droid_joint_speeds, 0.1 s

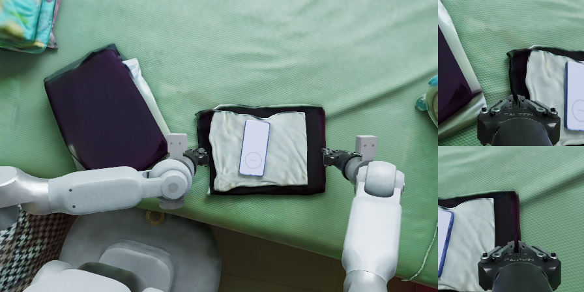R joints -18 43 -43 40 58 -31 -33, 493 -444 21, 22 24 -95, 27 -95 -18, 9. L joints 28 -83 48 -74 -105 -1 -65, 393 -97 25, 30 -10 -95, 27 -95 18, 10. Camera 371 -163 1208, 4 1 -100, 28 -96 0

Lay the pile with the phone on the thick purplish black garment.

[-0.02, -0.24, 0.08, 0.46, 0.08, -0.21, 0.19, 1.00, -0.04, 0.04, -0.04, -0.21, -0.03, 0.00, -0.19, 1.00]
